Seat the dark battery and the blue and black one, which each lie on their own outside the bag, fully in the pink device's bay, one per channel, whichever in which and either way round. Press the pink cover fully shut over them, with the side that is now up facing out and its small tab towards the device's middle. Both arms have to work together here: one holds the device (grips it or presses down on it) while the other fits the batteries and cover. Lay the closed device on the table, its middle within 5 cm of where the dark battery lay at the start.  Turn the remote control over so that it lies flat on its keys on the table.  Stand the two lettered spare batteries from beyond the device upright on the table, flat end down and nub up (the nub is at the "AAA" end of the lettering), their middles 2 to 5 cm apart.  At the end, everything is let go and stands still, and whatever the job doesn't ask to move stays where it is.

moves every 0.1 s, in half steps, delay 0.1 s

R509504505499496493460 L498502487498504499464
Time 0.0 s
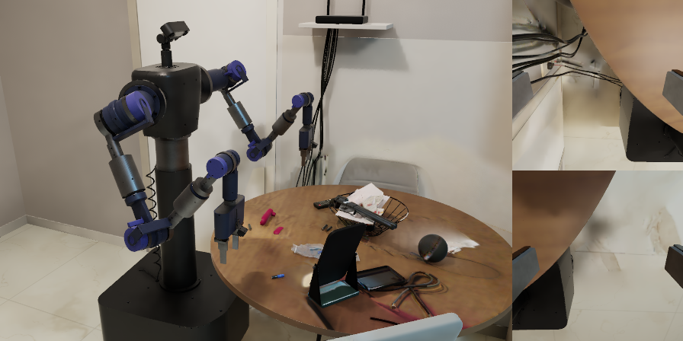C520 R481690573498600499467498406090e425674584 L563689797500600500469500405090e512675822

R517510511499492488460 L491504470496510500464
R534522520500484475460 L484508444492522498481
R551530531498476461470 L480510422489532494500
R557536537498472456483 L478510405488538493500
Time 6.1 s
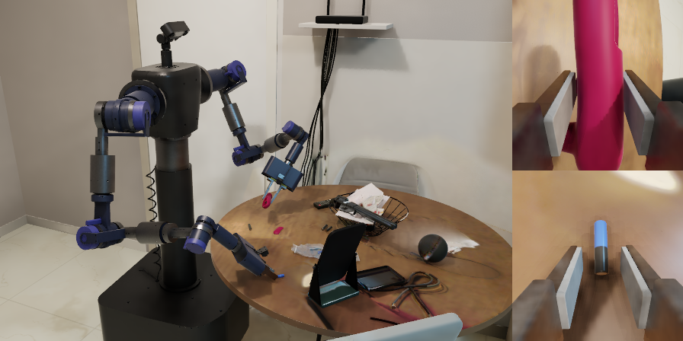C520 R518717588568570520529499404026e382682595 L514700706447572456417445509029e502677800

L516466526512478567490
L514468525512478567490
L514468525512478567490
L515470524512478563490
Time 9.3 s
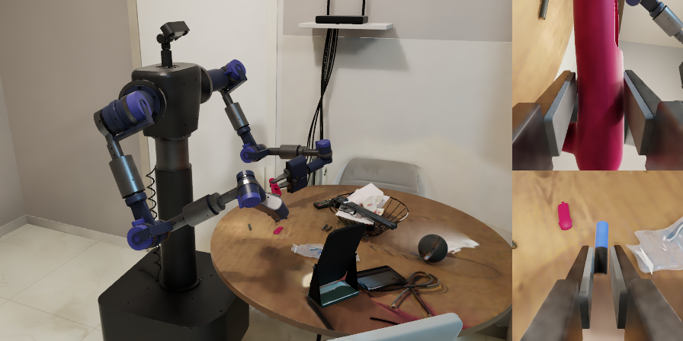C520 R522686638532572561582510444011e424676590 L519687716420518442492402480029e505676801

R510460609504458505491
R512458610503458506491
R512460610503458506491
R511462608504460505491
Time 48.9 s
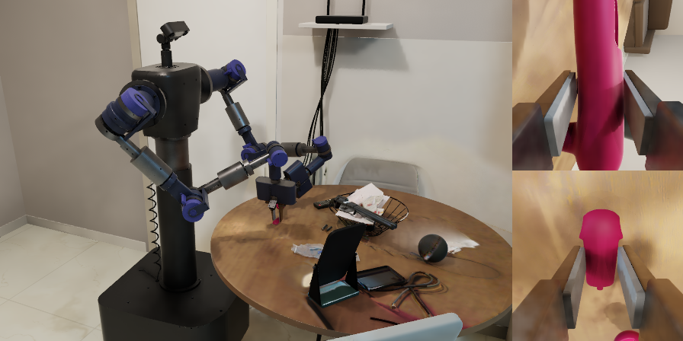C520 R524705675506598516408500539022e445668638 L523702717427545449463411475029e508675803

R504436565510462489490
R505464582512454486490
R501476589512452486490
R501480589511452488490
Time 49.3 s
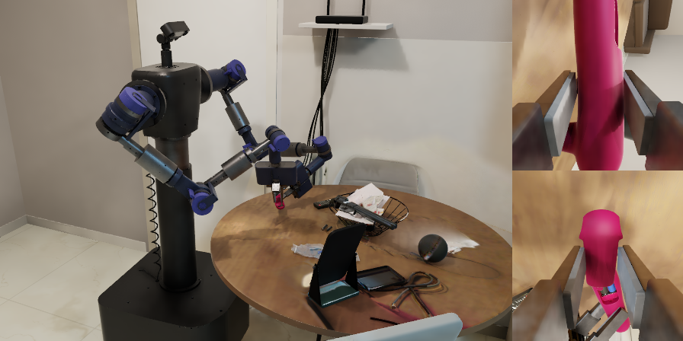C520 R525692689509596526401506511022e452664639 L523702717427545449463411475029e508675803

R504500570509464491490e517490493
R505520550507478495490e511498483
R505526525504490497490
R502524510
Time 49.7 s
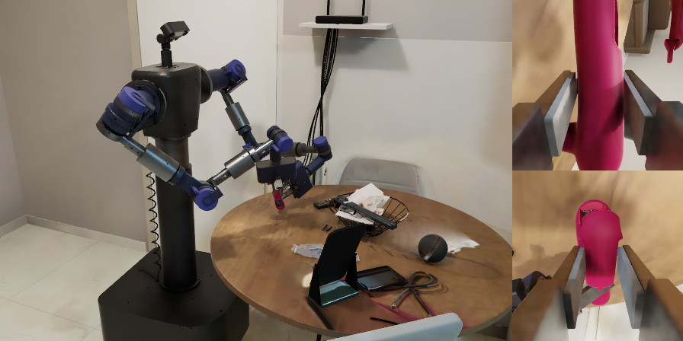C520 R525694703507594534402512487022e453663639 L523702717427545449463411475029e508675803

R501514503
R500504500e505500491
Re505500491
hold
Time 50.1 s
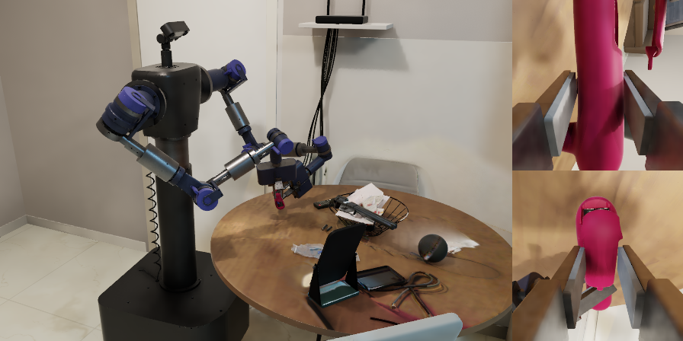C520 R525695704507594534402513487022e453663638 L523702717427545449463411475029e508675803

hold
hold
R504506500
R508512502
R505514503
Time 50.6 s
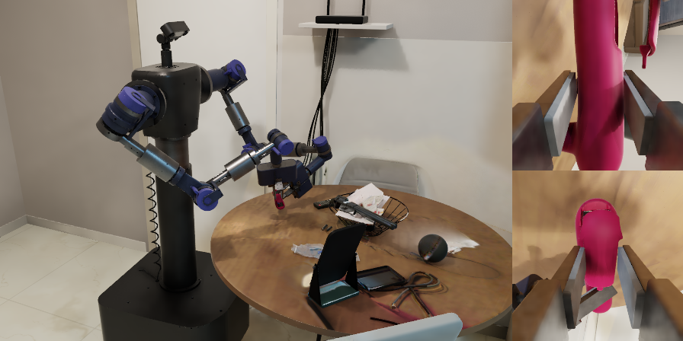C520 R526696704507594534402512487022e454663638 L523702717427545449463411475029e508675803

R504514502e507500483
R502508501e507500483
hold
hold
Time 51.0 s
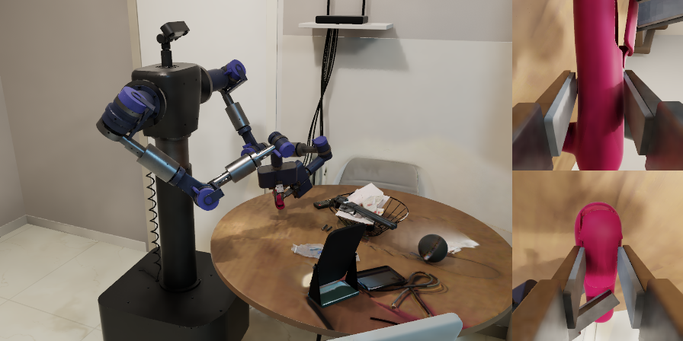C520 R526699704507594534402512487022e454663636 L523702717427545449463411475029e508675803

hold
R502506501
R502510501
R502512501
R501512503
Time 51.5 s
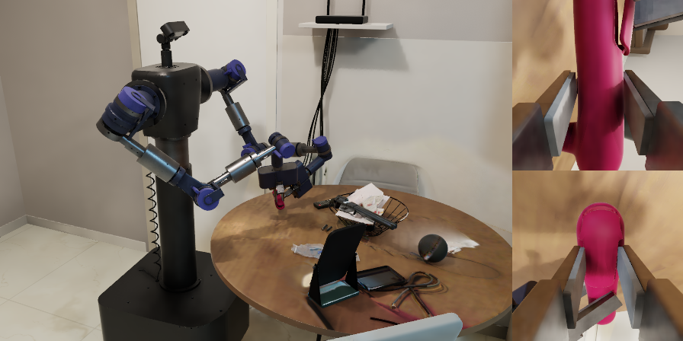C520 R527700705507594534402512487022e454663636 L524703718427545449463411474029e508675803

R501506503e507500488
Re507498486
hold
hold
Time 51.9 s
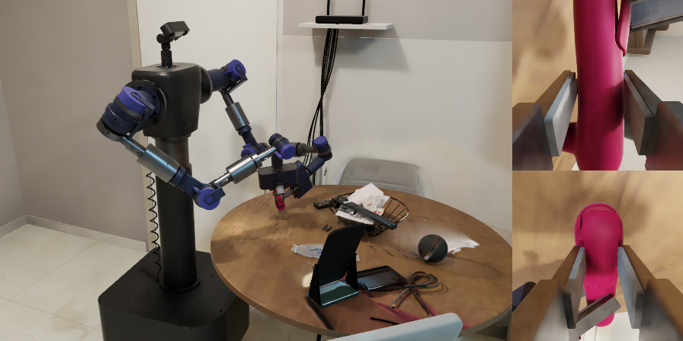C520 R527701705507594534402512487022e455663635 L524703718427545449463411474029e508675803

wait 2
R500504500
R500506500
R502508501
R502508501
R500504500e507498488
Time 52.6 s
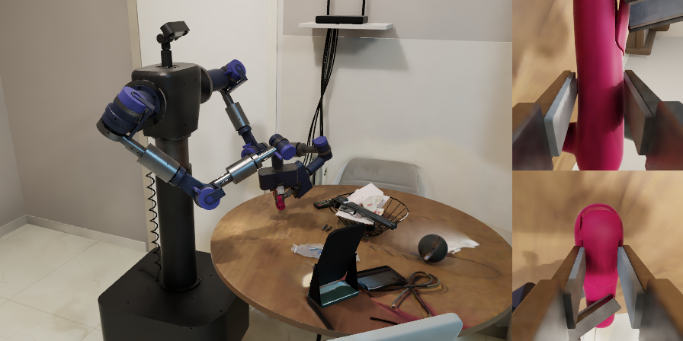C520 R527701705507594534402513486022e455663634 L524703718427546449463411473029e508675804

Re507498488
hold
hold
hold
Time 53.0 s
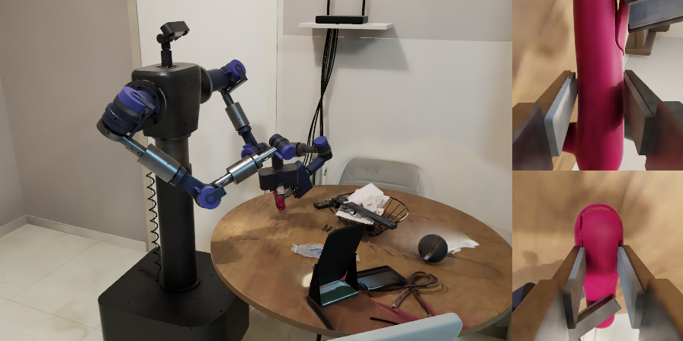C520 R527701705508594534402513486022e456663633 L524703718427546449463411473029e508675804

R499496497500500500514
R497492496500500500511
R496482495
R497472494
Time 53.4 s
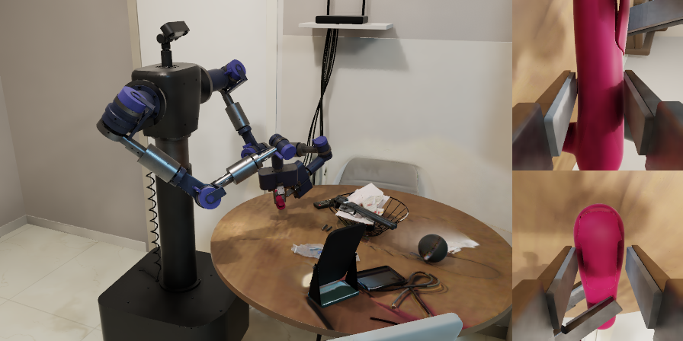C520 R527701705507594534402513487033e456663633 L524703717427545448463411474029e508675803

R495468493
R495468493
R497482496e512494486
R500496500e508496489
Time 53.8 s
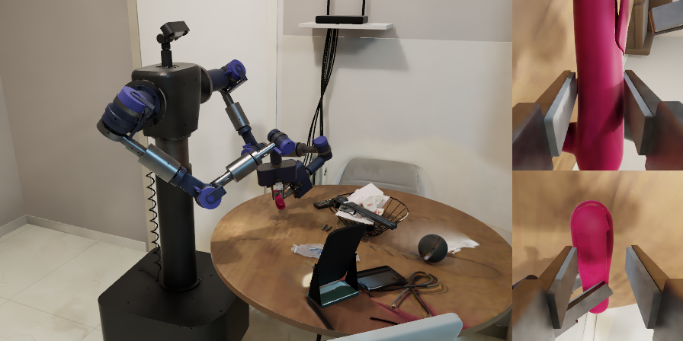C520 R525696703507594534402512487033e457662632 L524703717427545448463411474029e508675803

R501500498
hold
hold
R502502501500500500467
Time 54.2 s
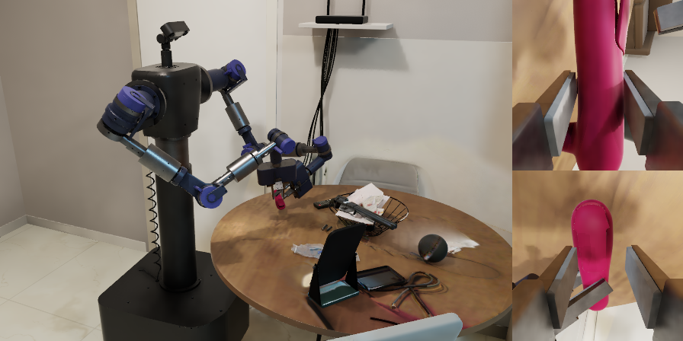C520 R525695703507594534402512487033e457662631 L524703717427545448463411474029e508675803

R506506501500500500467
R508510502500500500485
R510512503
R507516504
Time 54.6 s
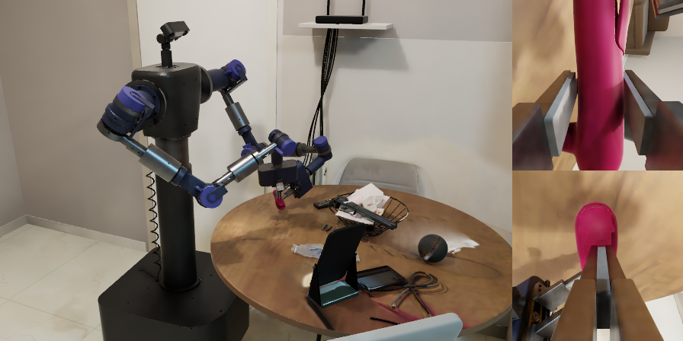C520 R527697703507594534402512487000e458662631 L524703717427545448463411474029e508675803

R504518505
R500520504e501502489
R498520504e500502487
R498518504
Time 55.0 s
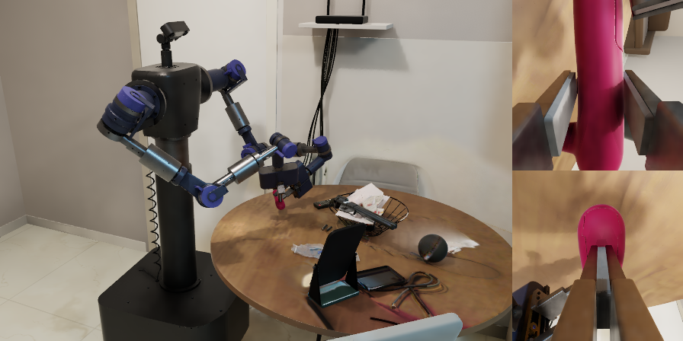C520 R527700705507594534402512487000e458662630 L524703718427545449463411473029e508675803

R499516502
R499508502
hold
R500482496
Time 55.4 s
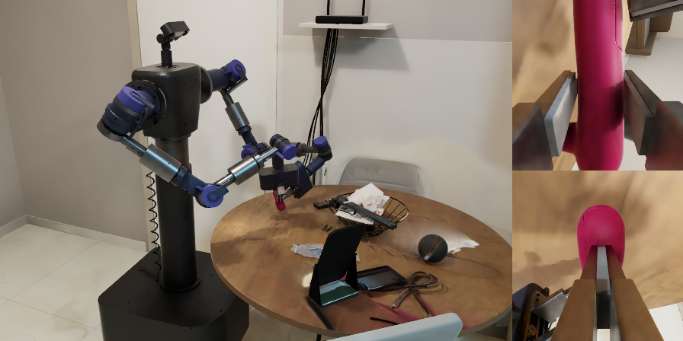C520 R528701705508594535402513487000e458662630 L524704718427546449464411472029e508675804

R498464490
R497456489
R497456489
R498474495
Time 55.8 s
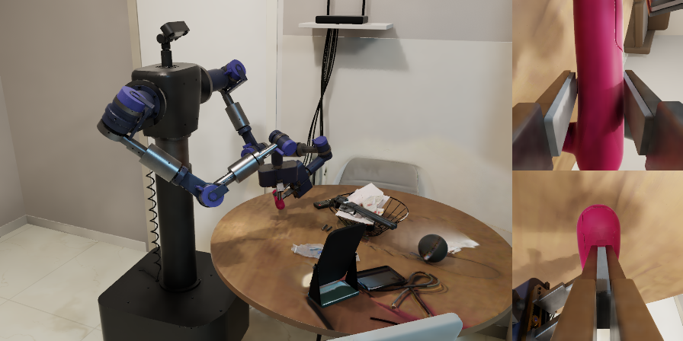C520 R526696703507594534402512487000e459661629 L524703718427545449463411475029e508675803

R501492498
hold
hold
R502492488500500500535
R503482472500500500535
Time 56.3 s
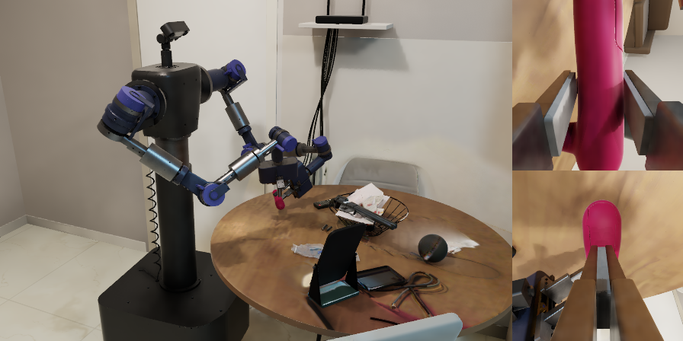C520 R527693702507594534402512487007e460660628 L524703718427545449463411474029e508675803

R511466445498494495521 L493502496499502493490
R519454422496488491500 L485502490499502486490
R526474425490470477500 L466502475498504470490
R528496442483452464500 L451504465498508456490
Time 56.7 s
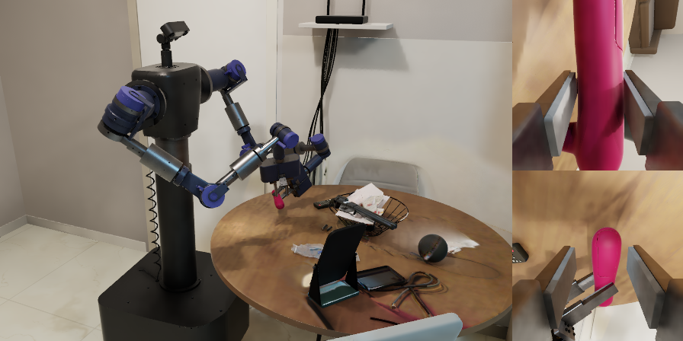C520 R529686690510594532404518478035e462659621 L522702716431551449454414476029e505676803

R529508454480446460500e492508451 L440504459497510449490
R529512457480444460500e484514449 L436504458496510444490
R527516458481446458500 L433504456497510442490
R527516458481446458500 L434504454497508442490
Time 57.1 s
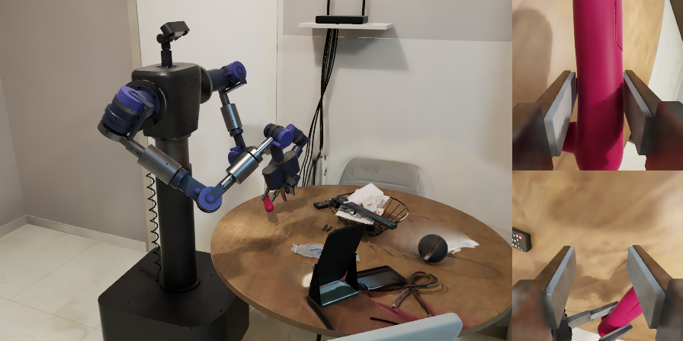C520 R536687681527592527431538439036e461660609 L510703707453574452423439482029e494680803

R526516459480444460500 L435504452496508444490e467508516
R526514459480444460500 L435506452497510442490e478504516
R527514458481446458500 L454526446498510444490
R527514458481446458500e456510425 L466546435497508451490
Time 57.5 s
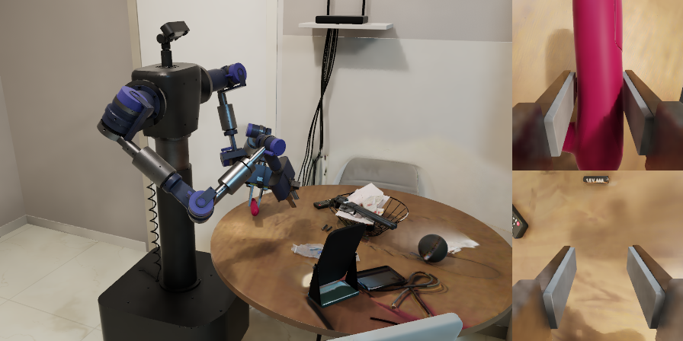C520 R542689673544585529477542412036e455661592 L498705696485586452403477489029e486681805

R525514457482446461500e452506427 L485554442499506463490
R524516458482446461500 L494552452500506475490e511496492
R527516458483446459500 L502538474499502488490e520496501
R526514459483446459500 L504526493
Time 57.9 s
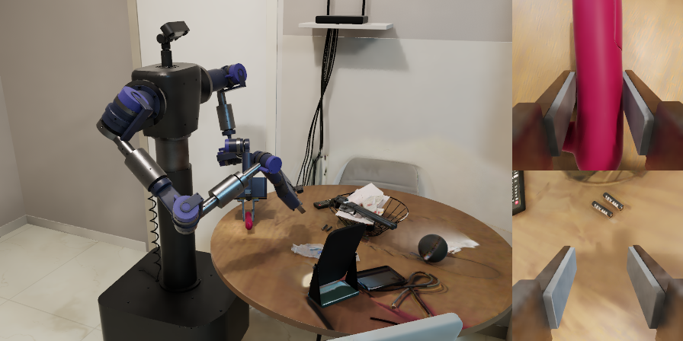C520 R548691665555574539528527408036e447661577 L494715685503587451400499493029e484681803

R523512460483450464500 L502514501
R522512462484454467500
R517510473490468477500e481492472 Le519496503
R510506481494482486500e486500488 Le523496503
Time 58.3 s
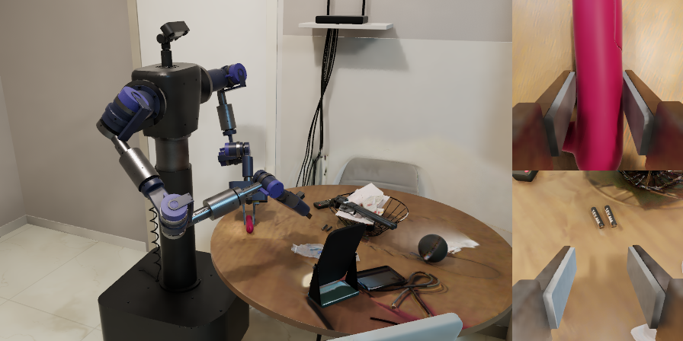C520 R551695658556566550564504423036e440658564 L495718685504587451400500493029e485681804

R503502495498492495500
hold
hold
hold
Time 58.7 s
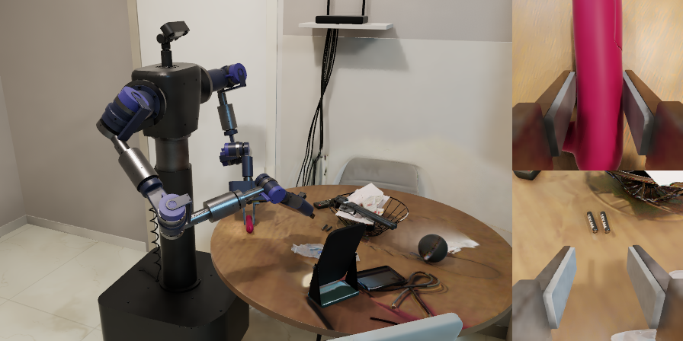C520 R553694657557563553569499427036e440658563 L495718685504587451400501493029e487681805

R500500500500500500494 L500500500500500500524
R501500498500500500494 L500500500500500500524
L500500500500500500517
hold
hold
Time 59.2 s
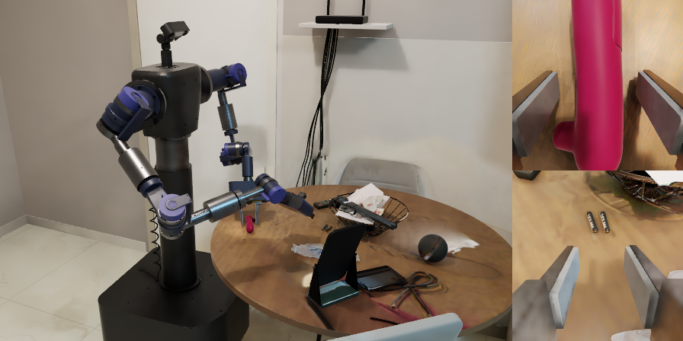C520 R553694657557563553569500427031e440658564 L495718685504587451400501493052e488681805

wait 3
R511504506503496499500
R520508513505492498500
R542520527513482500500 L500486504
R562528542520474501500 L499470511
R569532545522474500500 L500436525500496500500
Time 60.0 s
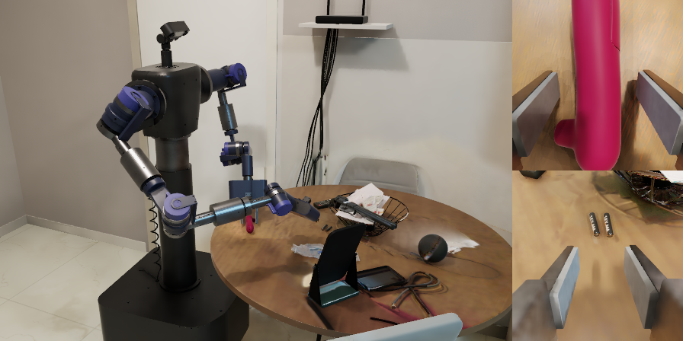C520 R561700661549559564577505437031e445658570 L494715686504587451400501493052e488681804

R567534549522474500500 L502410539502492501500e515494490
R541532538512486502500 L516420551506464510500e493498478
R519524528505496503500 L529438561510436516500
R507516513 L537450562512428520500
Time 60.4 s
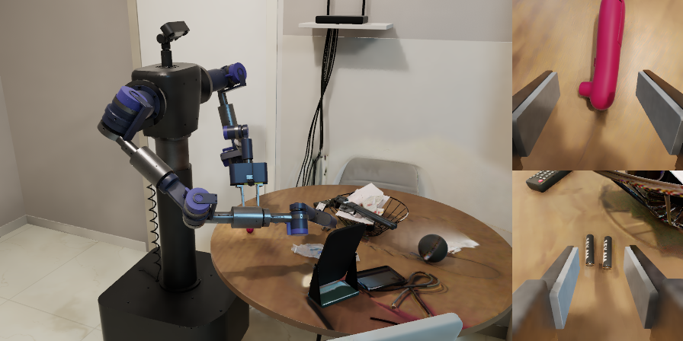C520 R570706668541552575584510447031e454659583 L497700694509589455404496473052e488680801

R502504505e498508512 L542456563511426522500
Re495508506 L569468563510432519500e506490467
L594480563510440516500e541488478
L620490563509446514500
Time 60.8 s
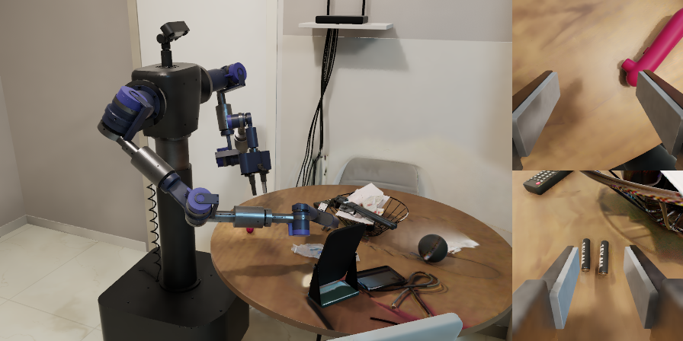C520 R572706668541552575584510447031e455659586 L512692710516594471437487424052e485679793

L628496561509450514500
L633498561509450514500
L634496559509450514500e583476501
L634496559507450513500e589472506
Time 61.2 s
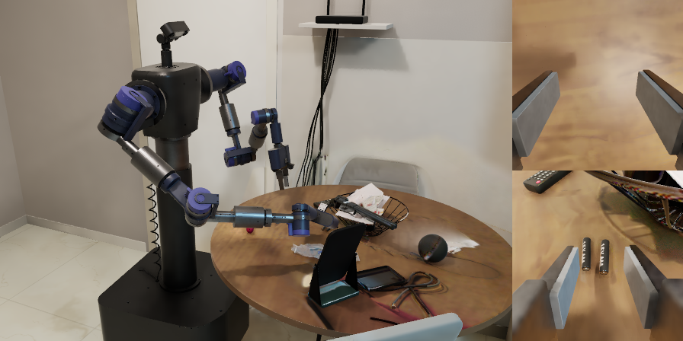C520 R571706668541552575584510447031e455659586 L539691723514597483472487405052e497675791

L635496562508452511500
L633498561509452514500
L633496561509450514500
L633494561507450513500
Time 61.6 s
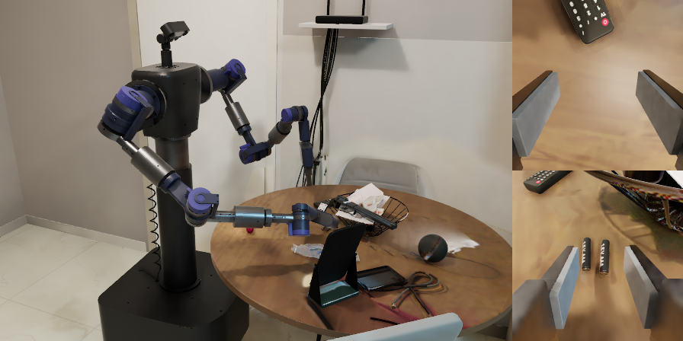C520 R571706668541552575584510447031e455659586 L564691734510599492504492400052e512669790

L633496561507452513500
L615496552506458510500
L596494541504466509500
L565496527503478506500
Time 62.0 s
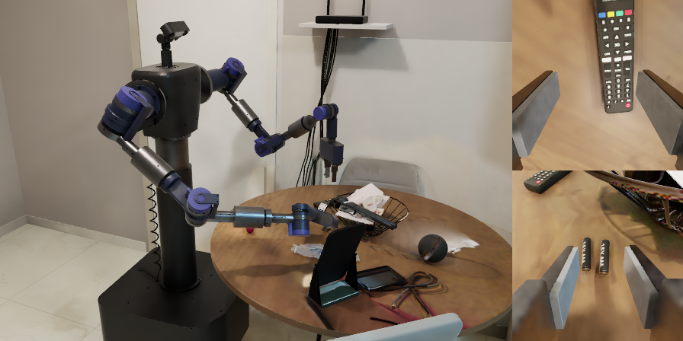C520 R571706668541552575584510447031e456659586 L589691746502600500537499407052e527659790

L540496519503486504500
L517498507502494501500
L505500503
hold
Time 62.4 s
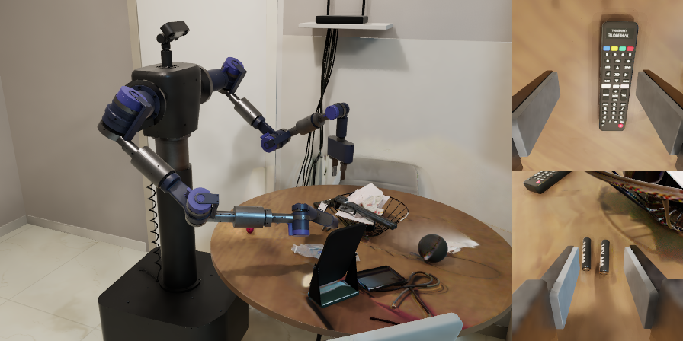C520 R571706668541552575584510447031e456659586 L596691749499600501545501411052e532654790

hold
R504512509497500496500
R509524518497498494500
R513536527497496494500
R516544533498496495500
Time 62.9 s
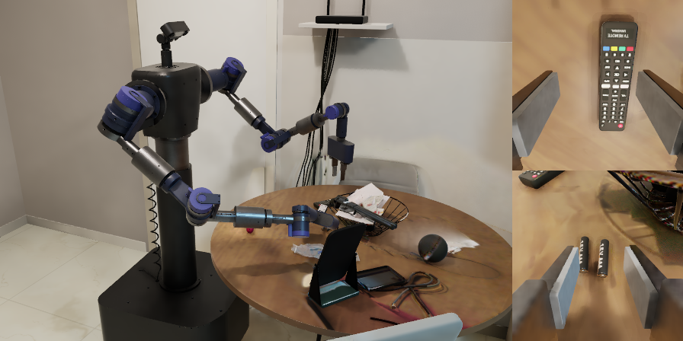C520 R573710671541552575585506448031e456660589 L596691749500600501545501411052e532654790

R513532527
R507518517
R500500500
R500500500
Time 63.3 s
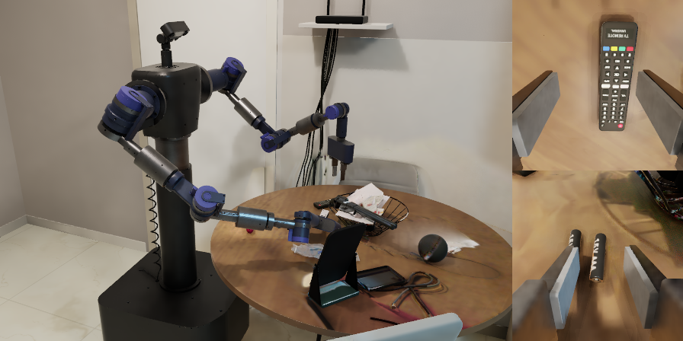C520 R575715674541551575586505449031e458660595 L596691749500600501545501411052e532654790

R502510496
R500506500
hold
hold
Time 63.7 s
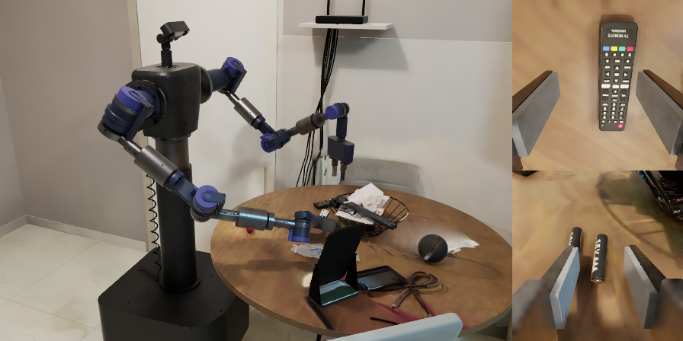C520 R575715674541552575586505449031e459660596 L596691749500600501545501411052e532654790

hold
hold
R502498501500500500489
R502496501500500500489
R502496501500500500495
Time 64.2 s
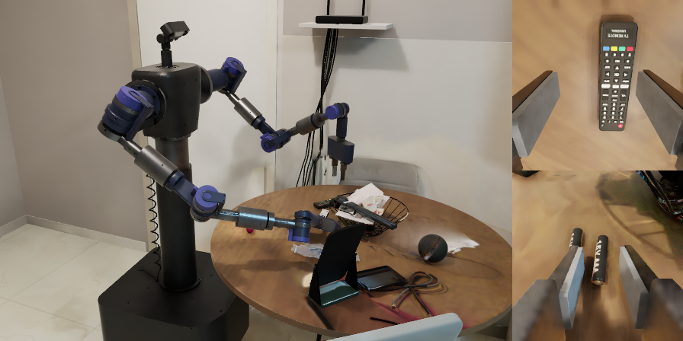C520 R575715674541552575586505449023e459660596 L596691749500600501545501411052e532654790

R502498501
R501498503
R502498505
R502500505
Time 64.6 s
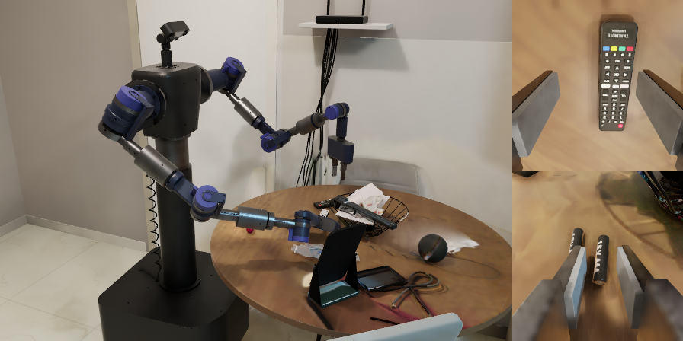C520 R575715674541552575586505449021e459660596 L596691749500600501545501411052e532654790

R502500505
hold
R501502503
R502504501
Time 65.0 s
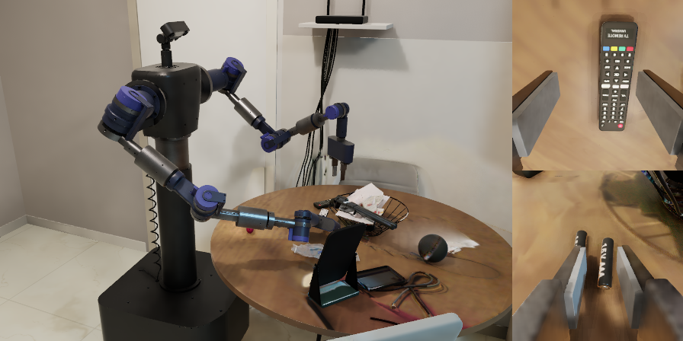C520 R575715675541552575586506449021e459660596 L596691749500600501545501411052e532654790

R502504501
hold
R502502501
R500504500
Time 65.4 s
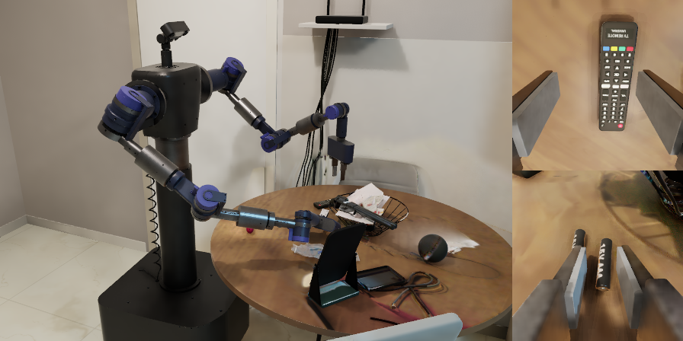C520 R575715675541551575586505449021e459660597 L596691749500600501545501411052e532654790

R499506502
R500504500
hold
hold
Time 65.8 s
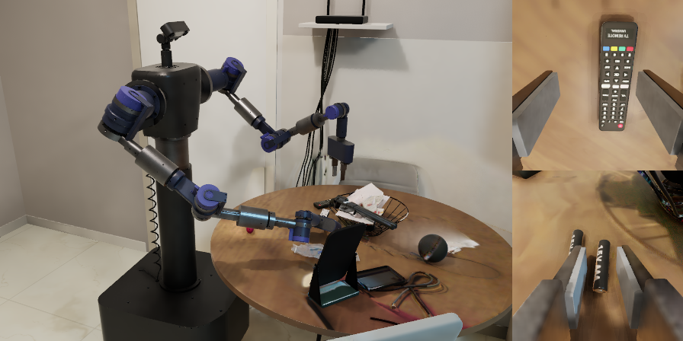C520 R576715675541551575586505449021e459660597 L596691749500600501545501411052e532654790

hold
hold
R500500500500500500486
R500500500500500500486
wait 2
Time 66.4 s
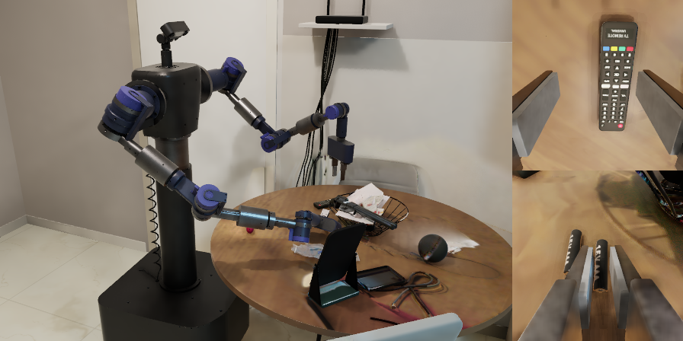C520 R576715675542551575586505449011e459660597 L596691749500600501545501411052e532654790

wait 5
R497486494
R491472486
R482456482488490493490
R474446480476482490490
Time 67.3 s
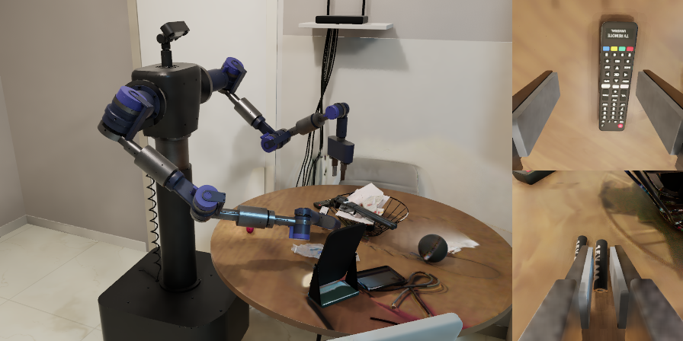C520 R572712674539554575588503452011e460658593 L596691749500600501545501411052e532654790

R475468500460468486490
R482490522448456479490
R483500532443452479490e555456538
R484498535445452480490e549464553
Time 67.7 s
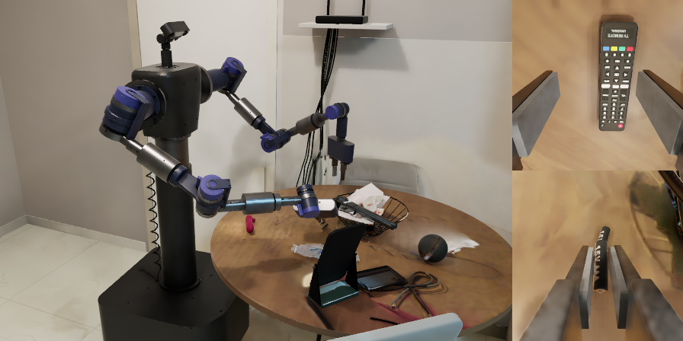C520 R568708675529571564596482477011e465651589 L596691749500600501545501411052e532654790

R481498535446452478490
R481498535444452477491
R482498534443454479504e535470570
R484498535445454480500e524482583
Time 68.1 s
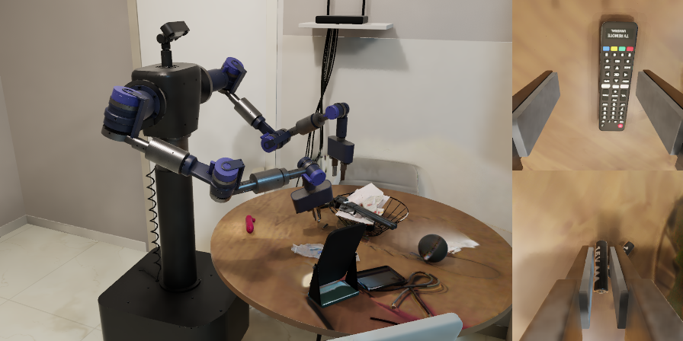C520 R564709682523589539592467522011e475642600 L596691749500600501545501411052e532654790

R482498538445452480490
R481498535443452479490
R483496536446452478504e507488581
R481498535446452478500e496502586
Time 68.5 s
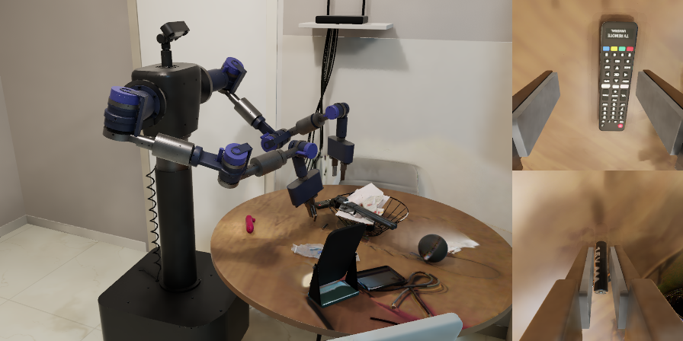C520 R561708688529595509571473565011e480637616 L596691749500600501545501411052e532654790

R482496538446454478490
R483500536445454480490
R488512527458464485504e480516564
R491524522473476488500e470534548
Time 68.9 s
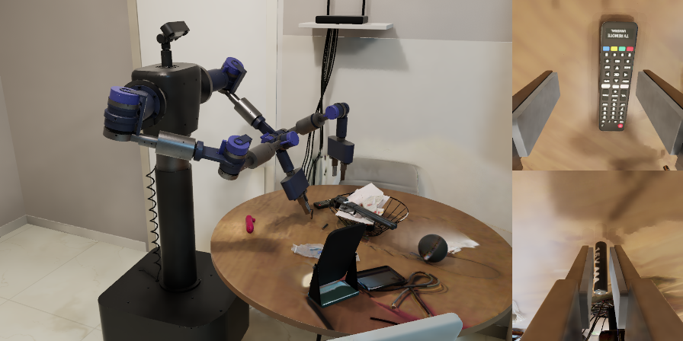C520 R557709696544588485541495591011e479637632 L596691749500600501545501411052e532654790

R492530511487490495490
R495526504
R500516500500500500504e478528511
R500512500e474532511
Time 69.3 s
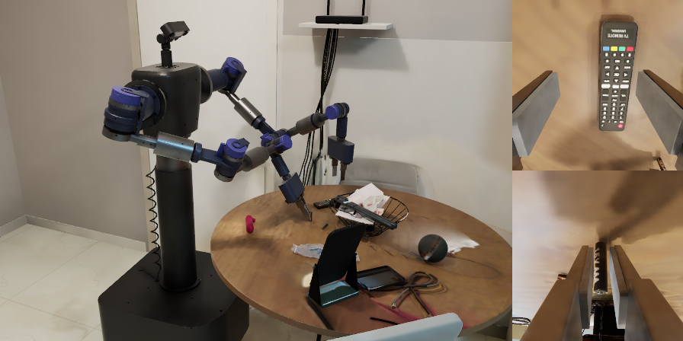C520 R557713697549585479534503594011e475642638 L596691749500600501545501411052e532654790

R495510502502500501490
R496502503
R500502500500500500504
R500502500
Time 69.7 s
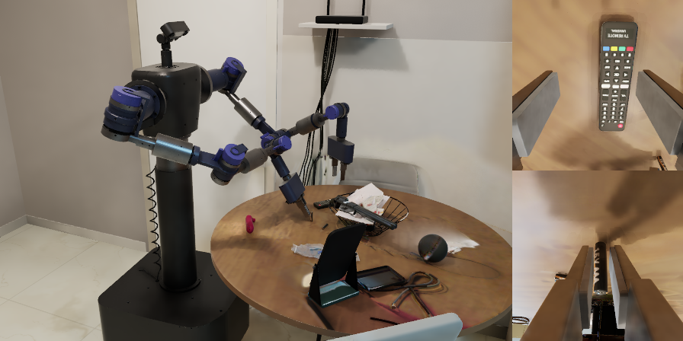C520 R557714697549585480534503594011e472644639 L596691749500600501545501411052e532654790

R499500502500500500490
hold
R500500500500500500514
R500500500500500500513
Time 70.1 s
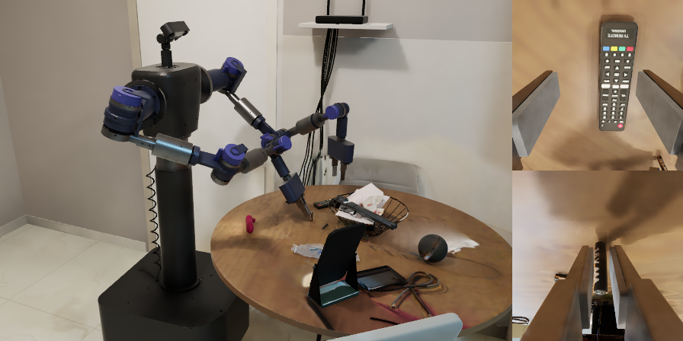C520 R557714697549585480534503594014e472644639 L596691749500600501545501411052e532654790

R501500498500500500505
hold
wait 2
R491486504
R483474507
